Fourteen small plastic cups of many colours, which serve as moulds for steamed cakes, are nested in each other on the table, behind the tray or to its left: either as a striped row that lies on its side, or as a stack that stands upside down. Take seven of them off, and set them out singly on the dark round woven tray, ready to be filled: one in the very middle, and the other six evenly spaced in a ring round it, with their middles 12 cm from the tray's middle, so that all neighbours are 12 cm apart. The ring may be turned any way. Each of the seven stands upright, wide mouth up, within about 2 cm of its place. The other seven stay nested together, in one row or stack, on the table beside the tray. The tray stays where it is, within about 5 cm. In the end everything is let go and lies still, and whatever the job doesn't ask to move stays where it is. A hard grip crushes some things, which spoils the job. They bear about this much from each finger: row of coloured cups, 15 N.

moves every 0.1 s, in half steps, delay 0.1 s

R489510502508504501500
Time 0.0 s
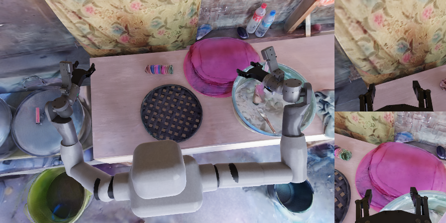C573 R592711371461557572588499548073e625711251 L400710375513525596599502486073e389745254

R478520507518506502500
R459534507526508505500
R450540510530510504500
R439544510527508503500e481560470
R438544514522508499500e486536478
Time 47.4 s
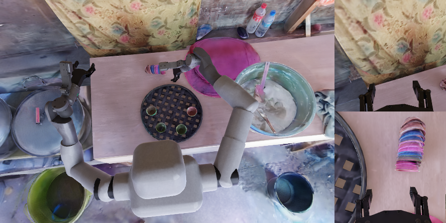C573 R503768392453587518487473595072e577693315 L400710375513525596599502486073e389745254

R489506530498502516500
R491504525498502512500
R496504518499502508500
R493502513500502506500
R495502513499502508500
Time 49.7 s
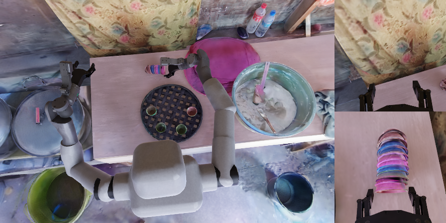C573 R494778403435574518496473596064e561709317 L400710375513525596599502486073e389745254

R500500500500500500493
R500500500500500500493
R501500503500502500495
R515498501
R528494499
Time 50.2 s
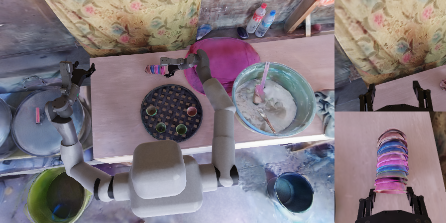C573 R494779402435574518496473596059e562709317 L400710375513525596599502486073e389745254

R542490502500500500506
R540486501
R527490501
R519468500
R513446498
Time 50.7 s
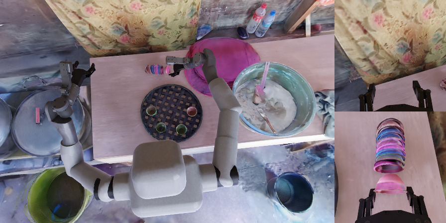C573 R502775402435574518496474596059e567707317 L400710375513525596599502486073e389745254

R509458503
R503484503
R501500498
hold
hold
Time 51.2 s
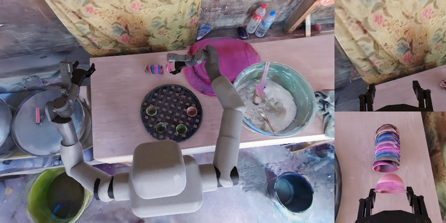C573 R503770403435574518496473596059e571703316 L400710375513525596599502486073e389745254

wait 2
R500498483499498491500
R499494466496496482500
R500486447495492471500
R500484434495488465500
R497484429498486463500
R497486429499486461500
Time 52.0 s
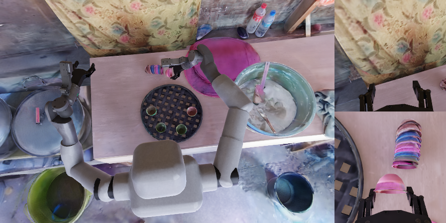C573 R503768390455589511484480597059e574693315 L400710375513525596599502486073e389745254

R500488426499484461500
R498488427501484462500
R500490428502482463500
R500490428504482463500
R502492429506482464500
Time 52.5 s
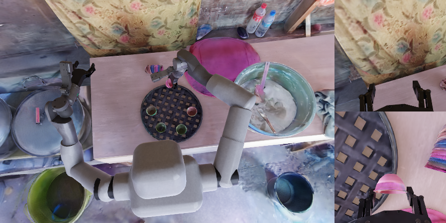C573 R504766371486599508467488594059e570681314 L400710375513525596599502486073e389745254

R500494426507482462500
R502498427507484462500
R502498427509484463500
R506500428511484462500
R504502429511484462500e424448482
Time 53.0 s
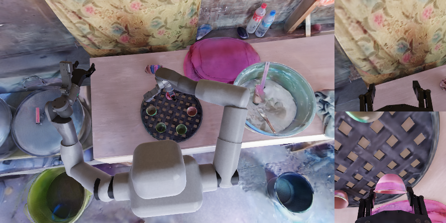C573 R505766353518597515452495588059e559670312 L400710375513525596599502486073e389745254

R505504430511488462500e411450477
R509502433516490461500
R508512441514492467500
R505522449510492472500
R504526472506496483500
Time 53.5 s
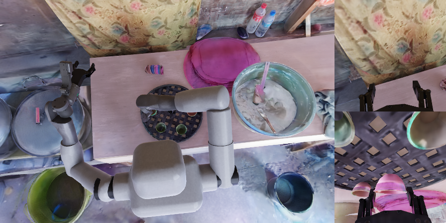C573 R507768337544586527446502584059e541663308 L400710375513525596599502486073e389745254

R501528485503498491500e462508493
R503522499e476504496
R502516501
R501508503500500500514
R500504500500500500514
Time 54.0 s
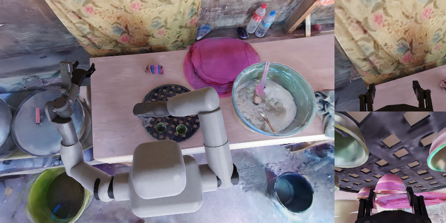C573 R507773334548583528445503584062e534664307 L400710375513525596599502486073e389745254

R496486501500500500510
R492474497
R487452495
R483440494
R486460497
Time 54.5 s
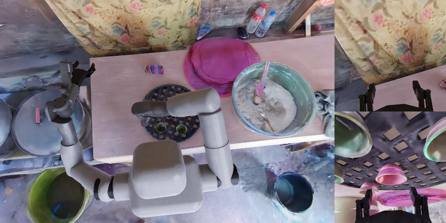C573 R505765333548584527446504584072e534661305 L400710375513525596599502486073e389745254

R494486500e493484485
Re494492492
R501498504
hold
hold
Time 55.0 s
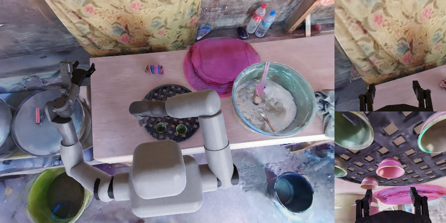C573 R504763333547584528445503584072e534658303 L400710375513525596599502486073e389745254

hold
hold
R497500514497502508500
R494502530495504513500
R492504548492510523500
R490506558491512526500
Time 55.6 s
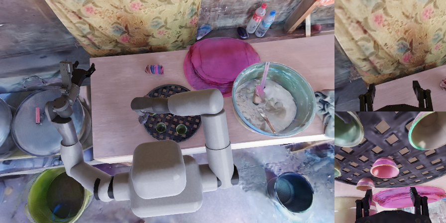C573 R503764338541588524447502585072e539659305 L400710375513525596599502486073e389745254

R492506565491514531500
R490508564493514532500
R490506564493516532500
R490506564495516532500
R491506567496516535500
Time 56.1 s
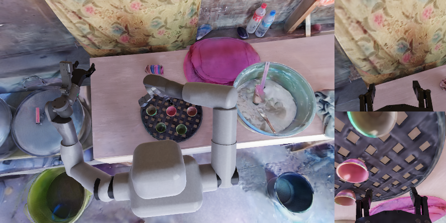C573 R501765355518597515458494590072e552666311 L400710375513525596599502486073e389745254

R492506565496514535500
R492506565496514535500
R492506565496514535500
R493506568499514534500
R495506568501514534500
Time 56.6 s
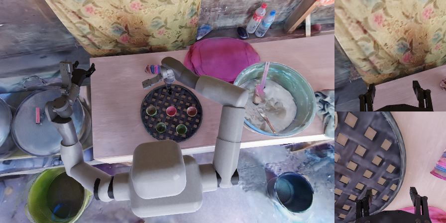C573 R498766372489599512471485595072e563676314 L400710375513525596599502486073e389745254

R496506566500514536500
R498504567500512536500
R496504566500510536500
R497506563501510534500e521558505
R501506540501508522500e516544503
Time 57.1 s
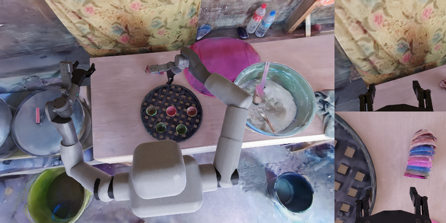C573 R496767388460591515485477596072e569686316 L400710375513525596599502486073e389745254

R501506532500506519500
R495500532502502520500
R501502534502504518500
R499502527502504513500
R500502519501502509500
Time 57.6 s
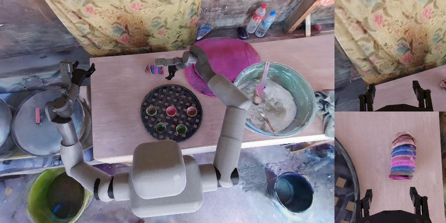C573 R496768395448584518492475596072e571694316 L400710375513525596599502486073e389745254

R499502515501502509500
R499500515501502509500
R498500516501502509500
R498500516501502509500
R497502514499500508500
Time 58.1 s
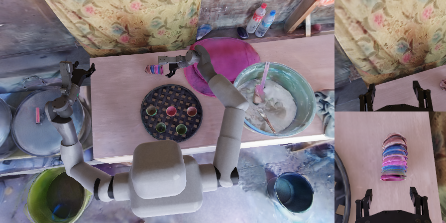C573 R496768399443580519494473596072e570697317 L400710375513525596599502486073e389745254

R499500508
hold
hold
hold
R490518505500502506500
R482540509500502511500
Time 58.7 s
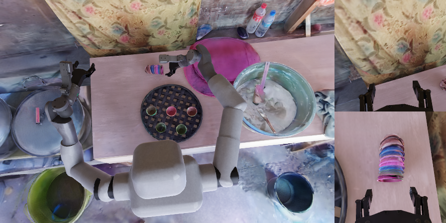C573 R495768401440577519495473596072e567700317 L400710375513525596599502486073e389745254

R478554509500502513500
R477554511498502512500
R487536508499502508495
R497518503499502502495
R501504504500500500493
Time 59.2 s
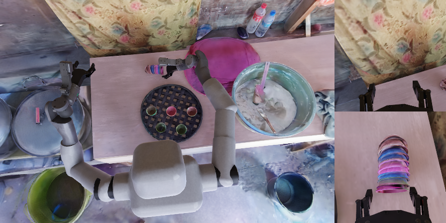C573 R491778402434573519498473596068e562708317 L400710375513525596599502486073e389745254

R499500502500500500493
R498500499500500500493
R500498500500500500493
R501500503500500500493
R501500503500500500495
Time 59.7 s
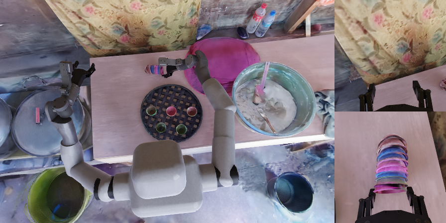C573 R491778403434573519498473596060e562708317 L400710375513525596599502486073e389745254

R513496500
R526494498
R540488499500500500506
R540486499
R529490502
